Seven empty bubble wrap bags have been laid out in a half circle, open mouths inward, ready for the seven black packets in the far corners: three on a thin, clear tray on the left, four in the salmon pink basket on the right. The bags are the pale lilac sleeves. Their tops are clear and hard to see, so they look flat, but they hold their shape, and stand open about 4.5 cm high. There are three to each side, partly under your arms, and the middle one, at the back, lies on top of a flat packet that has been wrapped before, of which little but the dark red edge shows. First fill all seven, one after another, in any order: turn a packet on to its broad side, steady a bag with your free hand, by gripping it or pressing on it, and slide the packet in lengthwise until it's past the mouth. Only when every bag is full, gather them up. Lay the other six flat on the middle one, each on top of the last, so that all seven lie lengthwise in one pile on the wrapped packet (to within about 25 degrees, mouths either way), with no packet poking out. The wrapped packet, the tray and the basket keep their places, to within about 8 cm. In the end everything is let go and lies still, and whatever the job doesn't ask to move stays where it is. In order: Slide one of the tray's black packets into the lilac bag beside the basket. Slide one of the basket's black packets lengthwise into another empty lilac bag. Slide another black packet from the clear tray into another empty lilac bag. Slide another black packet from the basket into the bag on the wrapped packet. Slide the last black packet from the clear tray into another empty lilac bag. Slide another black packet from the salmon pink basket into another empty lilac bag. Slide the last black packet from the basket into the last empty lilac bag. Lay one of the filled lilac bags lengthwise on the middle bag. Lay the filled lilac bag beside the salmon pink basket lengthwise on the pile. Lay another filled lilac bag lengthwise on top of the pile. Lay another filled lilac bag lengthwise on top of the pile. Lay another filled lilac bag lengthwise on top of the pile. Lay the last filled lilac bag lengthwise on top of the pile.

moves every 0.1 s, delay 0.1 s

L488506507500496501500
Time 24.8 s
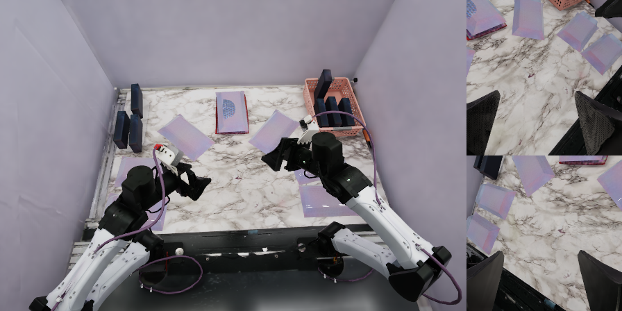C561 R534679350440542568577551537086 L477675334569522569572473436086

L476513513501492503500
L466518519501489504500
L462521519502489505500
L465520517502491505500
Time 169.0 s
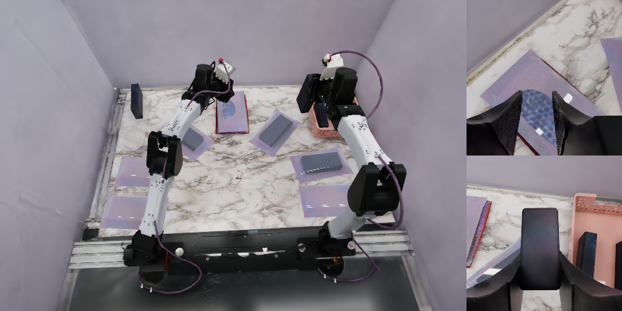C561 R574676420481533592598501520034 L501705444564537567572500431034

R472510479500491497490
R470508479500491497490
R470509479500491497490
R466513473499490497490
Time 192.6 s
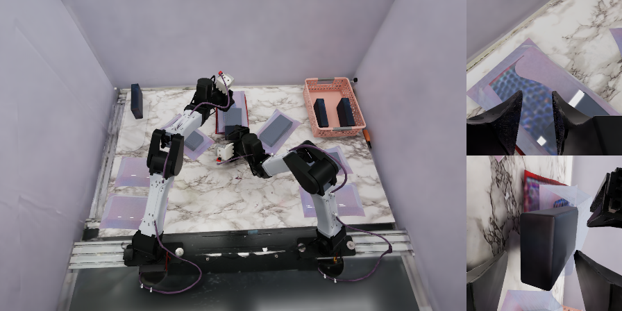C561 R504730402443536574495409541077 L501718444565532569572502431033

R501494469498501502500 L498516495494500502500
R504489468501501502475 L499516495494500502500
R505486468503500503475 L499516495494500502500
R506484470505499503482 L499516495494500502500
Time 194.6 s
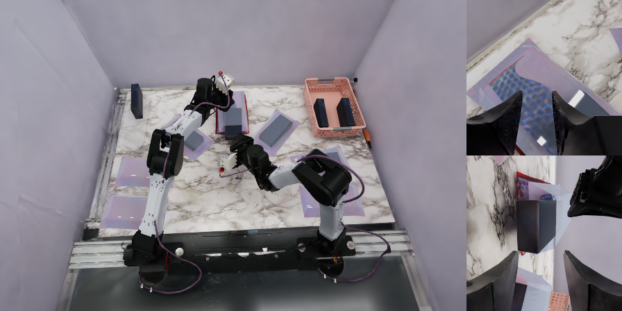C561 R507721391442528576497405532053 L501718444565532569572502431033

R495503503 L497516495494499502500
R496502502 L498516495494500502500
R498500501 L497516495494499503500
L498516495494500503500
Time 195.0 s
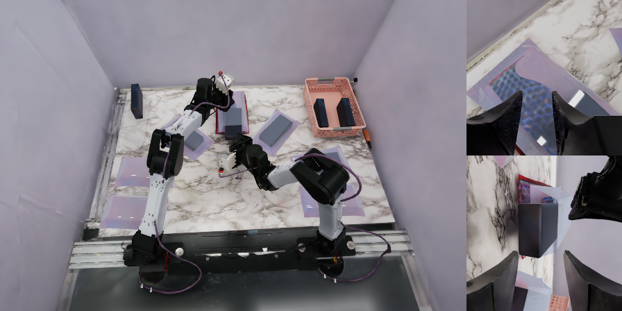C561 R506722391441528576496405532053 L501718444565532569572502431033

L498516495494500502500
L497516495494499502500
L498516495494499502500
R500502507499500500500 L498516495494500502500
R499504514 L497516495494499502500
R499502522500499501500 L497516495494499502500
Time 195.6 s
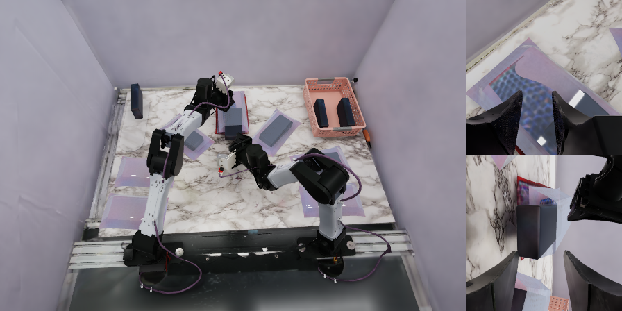C561 R505721392440527576497405531053 L501718444565532569572502431033

R500503524501499500500 L498516495494500502500
R499504522502499499500 L498516495494500503500
R498503521 L498516495494500502500
R497503522503499499500 L499516495494500502500
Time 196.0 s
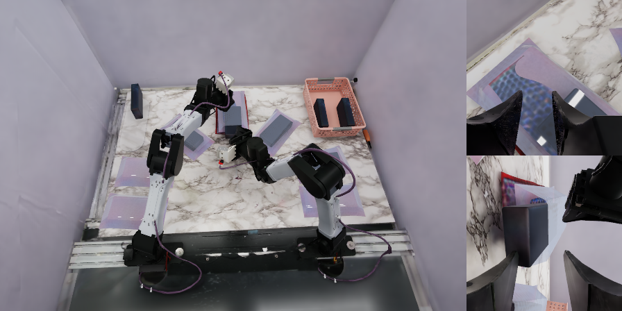C561 R505721400440524576499404529053 L501718444565532569572502431033

R499502523 L498516495494499502500
R500504523502500499500 L498516495494499502500
R500504523502500499500 L498516495494499502500
R500506521 L497516495494499502500
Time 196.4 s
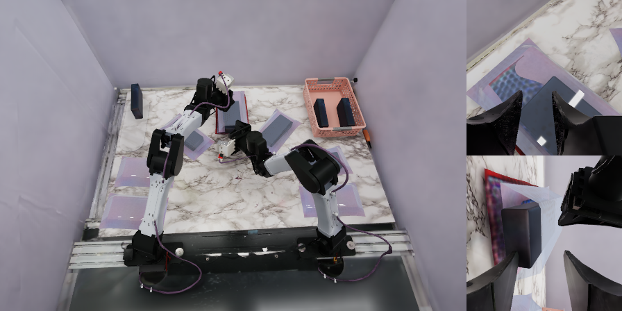C561 R505721408440522577499404526053 L501718444565532569572502431033

R499509519500499497500 L497516495494499503500
R500510514499499497500 L497516495494499503500
R500508511499500497500 L497516495494499503500
R500507508 L497516495494499502500
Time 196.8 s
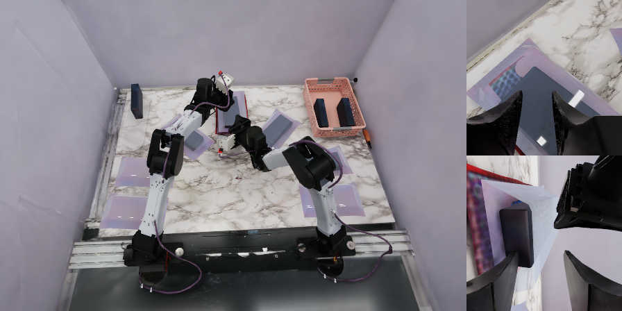C561 R504721414440519578499403523053 L501718444565532569572502431033

R500507507 L497516495494499502500
R501507508498500498500 L497516495494499502500
R501507508 L497516495494499502500
R501507508498500499500 L497516495494499503500
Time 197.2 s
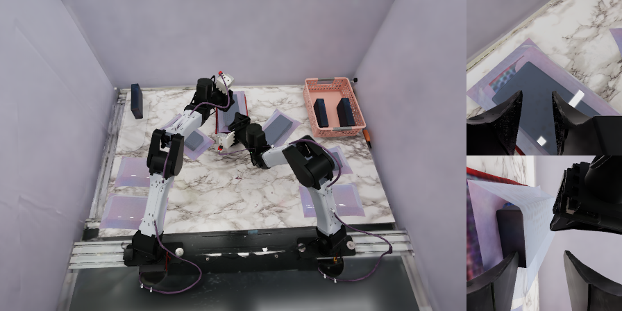C561 R504720417440518578499403522053 L501718444565532569572502431033

R501508505 L497516495494499503500
R501509502497500498500 L497516495494499503500
R502509501497501498500 L497516495494499502500
R503509501497501498500 L496516495494499502500
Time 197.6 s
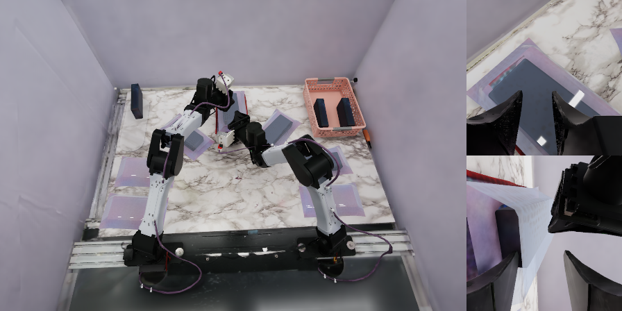C561 R504719418439518577499402522053 L501718444565532569572502431033

R503509501497501498500 L496516495494499502500
R503509501497501498500 L497516495494500502500
R503509501497501498500 L498516495494500502500
R503508501498501498500 L498516495494500502500
R503507501 L498516495494500502500
R503505500 L498516495494500502500
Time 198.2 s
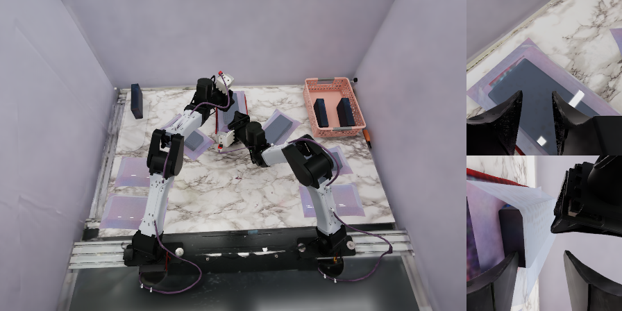C561 R504721419439520577498403523053 L501718444565532569572502431033

L498516494494500502500
R500498499 L499516494494500502500
R499497499 L499516494494500502500
R499497499 L499516494494500502500
R499497499 L498516495494500502500
R499498499 L498516495494500502500
R499498499 L498516495494500502500
R499498499 L498516494494500502500
R499498499 L499516494494500502500
R499498499 L499516494494500502500
R499498499 L498516494494500502500
R499498499 L498516495494500502500
R499498499 L498516495494500502500
R499498499 L499516494494500502500
R500498499 L499516494494500502500
R501498485 L498516494494500502500
R502498470 L498516495494500502500
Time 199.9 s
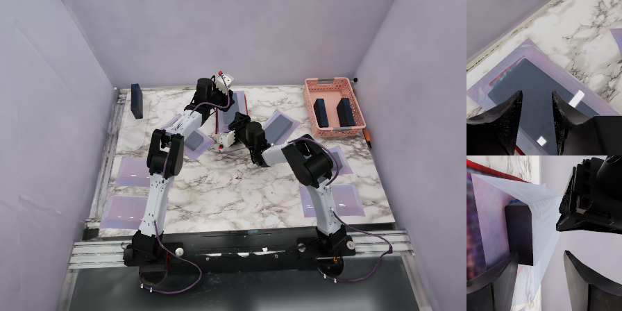C561 R505722419440521578498403524053 L501718444565532569572502431033

R504498456 L498516495494500502500
R500489463 L498516494494500502500
R500482464 L498516494494500502500
R502475467500500503500 L499516494494500502500
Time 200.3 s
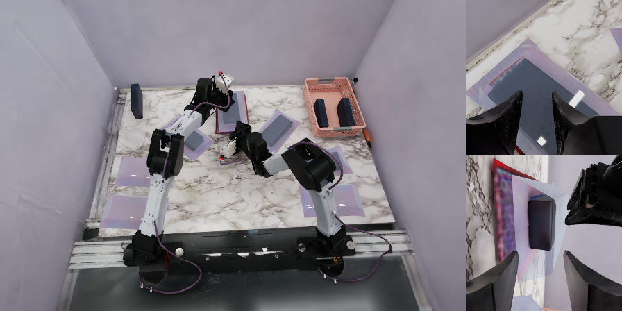C561 R505725408441523577495403525052 L501718444565532569572502431033

R505469461500501503500 L499516494494500502500
R510458465499504506500 L498516494494500502500
R511455467497507508500 L498516495494500502500
R514465475494508507500 L498516495494500502500
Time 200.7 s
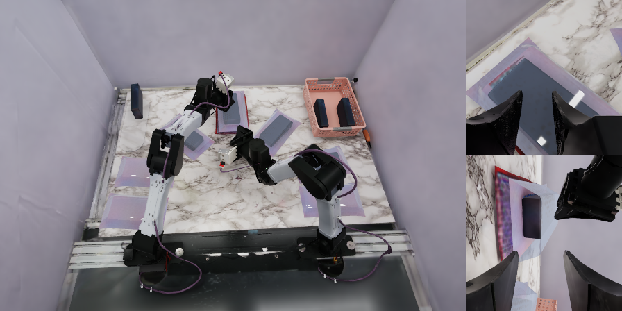C561 R507716397441520578496403523052 L501718444565532569572502431033

R525483479489513508500 L498516494494500502500
R532502479484517509500 L499516494494500502500
R539516477480520509500 L499516494494500502500
R540517476479521510500 L498516494494500502500
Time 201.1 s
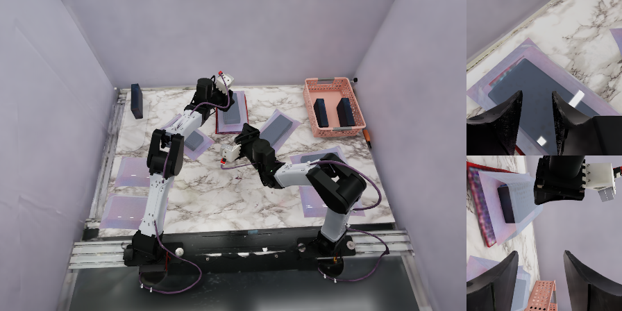C561 R512706392448518584508404526052 L501718444565532569572502431033

R541513476479522512500 L498516495494500502500
R542511476480523513500 L498516495494500502500
R543513475480523513500 L499516494494500502500
R543516473479523512500 L498516495494500502500
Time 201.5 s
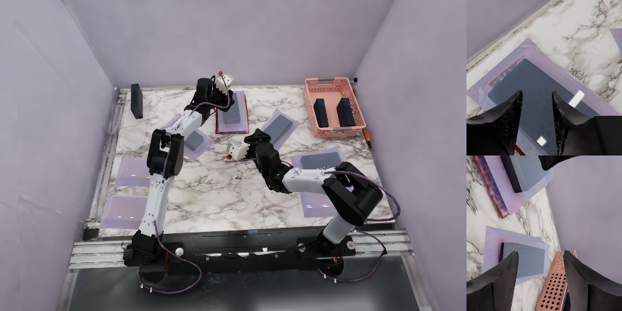C561 R523706386463526589525410536052 L501718444565532569572502431033

R543519472479523512500 L498516495494500502500
R543519471479523512500 L498516495494500502500
R544520471479523511500 L499516494494500502500
R545521470478523511500 L499516494494500502500
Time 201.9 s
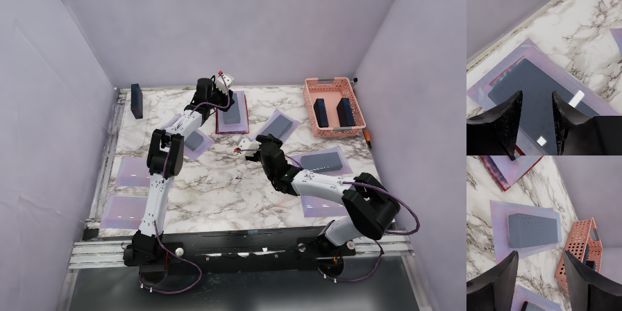C561 R533705381477534591544420541052 L501718444565532569572502431033

R545522470478523511500 L499516494494500502500
R546520470478524511500 L498516495494500502500
R543516474481523510495 L498501495495500502500
R537512477483520509495 L498486496496500502500
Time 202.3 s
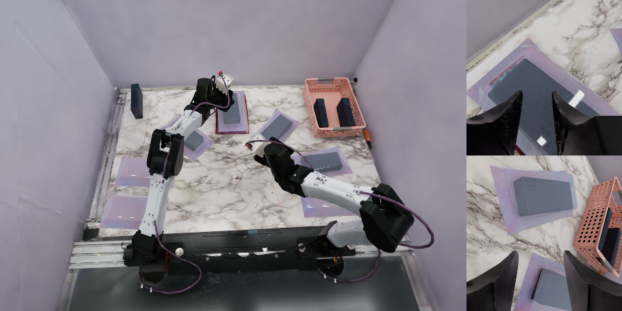C561 R544709373489547587560433544052 L501718444565532569572502431033

R532507480485518508500 L499471496497500501500
R524503485489515507500 L499468497
R523502484489514507500 L493455497501498500500
R524502483489514507500 L488442498504497499500
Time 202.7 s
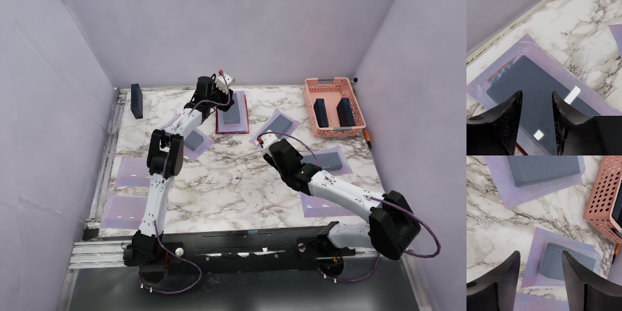C561 R552711369499557582571442541048 L501718443565536567572500431033

R527502482488516508500 L483429498506495498500
R520500485491512507495 L485430499507496498500
R511501488493508505495 L487430503510496497500
R512502487492508506500 L474432503513493496500
